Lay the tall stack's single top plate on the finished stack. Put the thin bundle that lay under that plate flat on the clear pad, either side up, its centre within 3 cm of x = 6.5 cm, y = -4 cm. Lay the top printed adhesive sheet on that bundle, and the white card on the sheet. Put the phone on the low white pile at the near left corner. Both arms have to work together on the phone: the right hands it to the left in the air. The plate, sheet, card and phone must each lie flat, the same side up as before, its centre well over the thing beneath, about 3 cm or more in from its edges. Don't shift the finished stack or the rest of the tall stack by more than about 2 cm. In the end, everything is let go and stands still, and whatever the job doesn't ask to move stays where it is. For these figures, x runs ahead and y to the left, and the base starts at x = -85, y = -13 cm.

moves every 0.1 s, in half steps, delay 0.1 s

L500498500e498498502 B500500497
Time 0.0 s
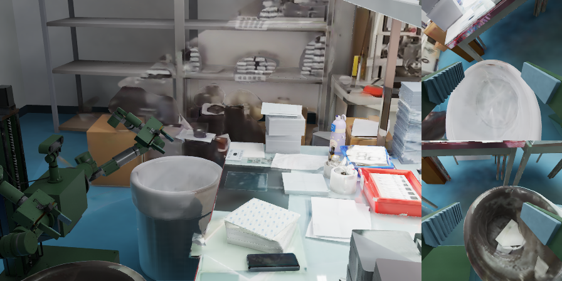C520 R371712600579560490487501401086e286703537 L445712800579561490459540418086e415720864 E500504

L501490506504502498500e493492507
L503482508509504495500e485484512
L505474509513506494500e478476517
L505466511517510492500e471472522
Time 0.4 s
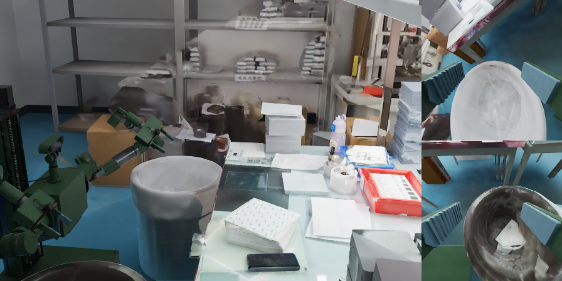C520 R371712600579560490486501401086e286702537 L445709800580559490456547423086e412717866 E500504

L506458513519512490500e463468527
L506452517521512489500e458464532
L507448521523512489500e452464532
L508444527525514487500e448466535
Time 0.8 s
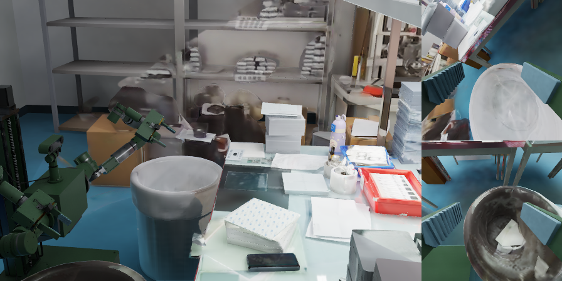C520 R371712600579560490486501401086e286702537 L447700802583554491452562438086e404711872 E500504

L506438531524514485500e442470538
L507436535524514485500e438472538
L507434541524514485500e436478538
L506434546524514483500e436484536
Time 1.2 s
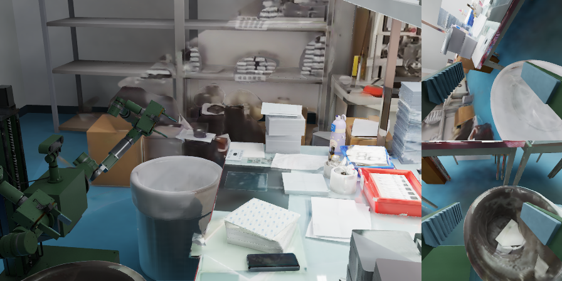C520 R371712600579560490486501401086e286702537 L449687808588547490453578458086e393705879 E500504

L504432548524514483500e436488536
L503434552522512483500e438492534
L501436554522510481500e442498532
L499438555520510481500e445504529
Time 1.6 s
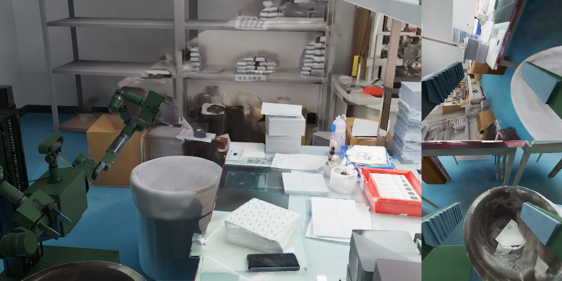C520 R371712600579560490486501401086e286702537 L450674818592537488461590480086e380704886 E500504

L497442555518510484500e449508527
L497446555516510484500e455512524
L496452551514508484500e460514521
L496458547512506486500e466514518
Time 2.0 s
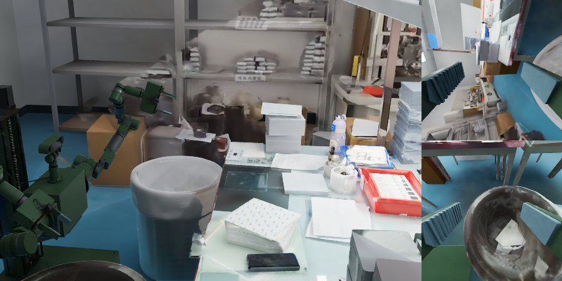C520 R371712600579560490486501401086e286702537 L451662828595528485471596496086e371705891 E500504

L495466541510504487500e472512516
L496472535509502489500e477512513
L497480527505502493500e485510508
L496488517e491506505
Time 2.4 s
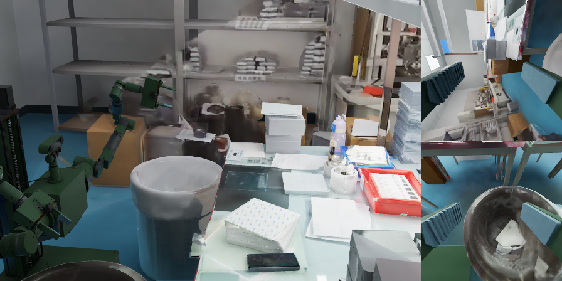C520 R371712600579560490486501401086e286702537 L450656834596521484479598504086e366707893 E500504

L497496508e496504502
L499500504
L501502504
L499500504
L499500504
hold
B505500500
B510501500
B515501500
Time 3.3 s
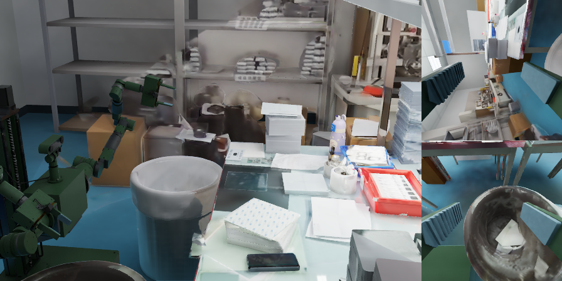C520 R371712600579560490486501401086e287702537 L450656835596521484479598504086e367707893 E500504

B518501501
B519501501
B519501500
B519501500
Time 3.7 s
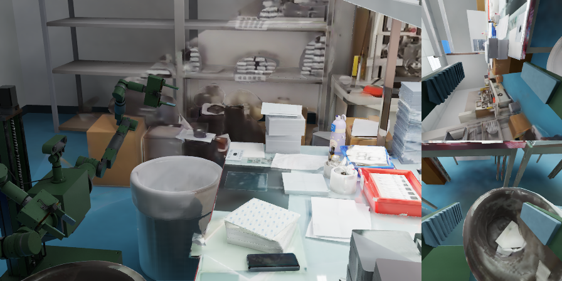C520 R376712599579560490486501401086e291702536 L455656834596521484479598504086e371707893 E500504

B519501500
B519501500
B519502500
B519502500
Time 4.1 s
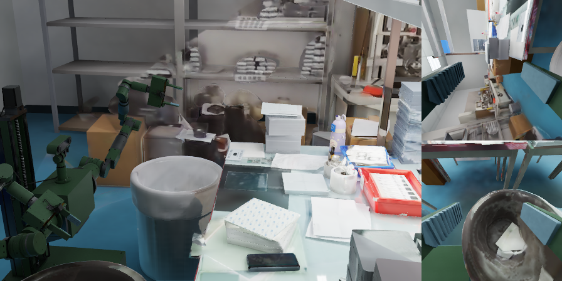C520 R381712598579560490486501401086e296702536 L460656834596521484479598504086e376707892 E500504

B519502500
B519501500
B519501500
B519501500
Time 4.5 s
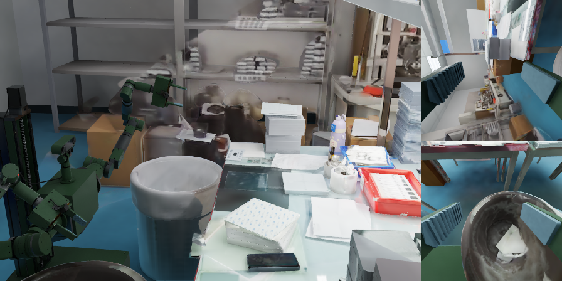C520 R386712598579560490486501401086e301702535 L465656833596521484479598504086e381707892 E500504

B520501501
B520502501
B520502500
B519502500
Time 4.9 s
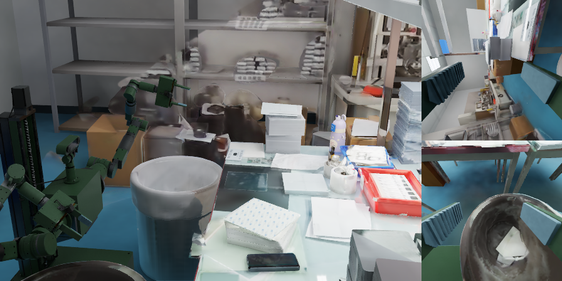C520 R391712598579560490486501401086e306702535 L470656833596521484479598504086e386707892 E500504

B519501500
B519501500
B519501500
B519501500
